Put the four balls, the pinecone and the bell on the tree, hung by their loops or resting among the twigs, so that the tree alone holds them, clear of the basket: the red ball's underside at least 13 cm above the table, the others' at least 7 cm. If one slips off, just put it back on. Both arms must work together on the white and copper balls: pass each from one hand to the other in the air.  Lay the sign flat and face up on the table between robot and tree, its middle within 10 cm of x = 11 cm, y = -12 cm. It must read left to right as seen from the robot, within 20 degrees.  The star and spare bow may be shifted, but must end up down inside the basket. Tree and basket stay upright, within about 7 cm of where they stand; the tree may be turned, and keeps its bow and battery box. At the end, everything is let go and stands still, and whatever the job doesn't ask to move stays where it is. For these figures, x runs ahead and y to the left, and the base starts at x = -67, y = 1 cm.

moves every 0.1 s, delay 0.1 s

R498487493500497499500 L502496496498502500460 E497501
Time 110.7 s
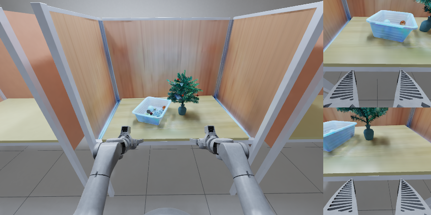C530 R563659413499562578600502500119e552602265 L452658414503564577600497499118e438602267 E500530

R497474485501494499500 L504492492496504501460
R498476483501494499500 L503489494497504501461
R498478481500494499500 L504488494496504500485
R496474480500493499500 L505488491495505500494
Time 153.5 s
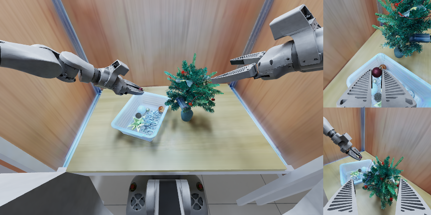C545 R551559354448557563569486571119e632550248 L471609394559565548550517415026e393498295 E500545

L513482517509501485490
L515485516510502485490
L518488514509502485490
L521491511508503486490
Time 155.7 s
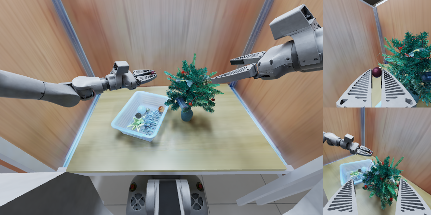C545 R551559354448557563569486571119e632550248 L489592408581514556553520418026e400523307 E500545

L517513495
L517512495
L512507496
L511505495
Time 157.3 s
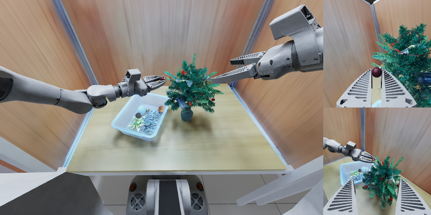C545 R551559354448557563569486571119e632550248 L501600405581514557554520418026e406528311 E500545

L501502499
L501502499
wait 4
L500500500500500499514
L500500500500500499514
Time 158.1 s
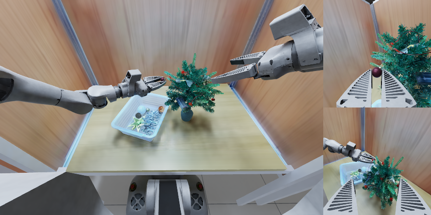C545 R551559354448557563569486571119e632550248 L502600404581514556554520418027e406528311 E500545

L500499500500500500511
hold
hold
hold
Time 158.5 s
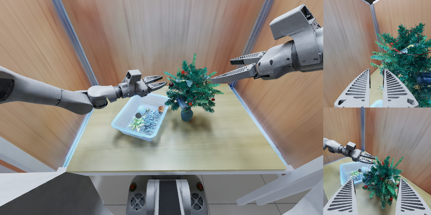C545 R551559354448557563569486571119e632550248 L502600404581514556554520418037e406528311 E500545

hold
hold
hold
L489497496
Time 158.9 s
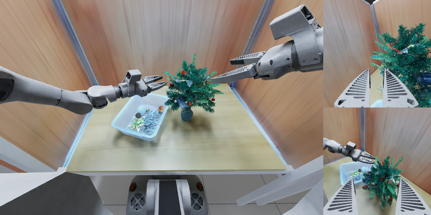C545 R551559354448557563569486571119e632550248 L502600404581514556554520418037e405528311 E500545

L478493492
L469493490499498500500
L466493490498497500500
L468494490498497501500
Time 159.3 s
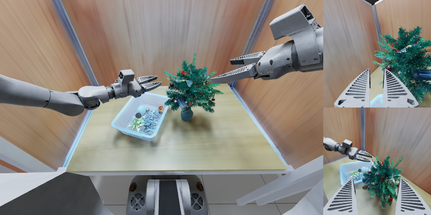C545 R551559354448557563569486571119e632550248 L493599401581515557555518418037e400525306 E500545

L472503492493494503500
L476512493488491505500
L479514495487489505500
L480513496488488505500
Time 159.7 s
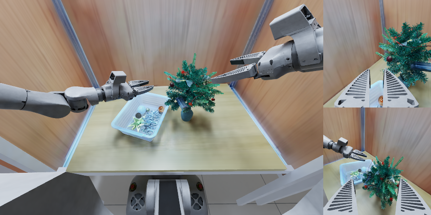C545 R551559354448557563569486571119e632550248 L482603397574527562561511422037e392519298 E500545

L482516495488488505500
L483518496487489505500
L484520495487489505500
L485521495487489505500
